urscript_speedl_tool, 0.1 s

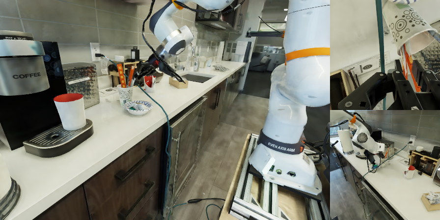R -137 186 872, -72 68 15, -52 -38 -77, 23. Camera 351, 2 40 92, 100 -5 0

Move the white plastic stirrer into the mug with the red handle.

speedl(in_tool([0.000, 0.000, 0.000, 0.00, 0.00, 0.00]), a=5)
rq_move(254)
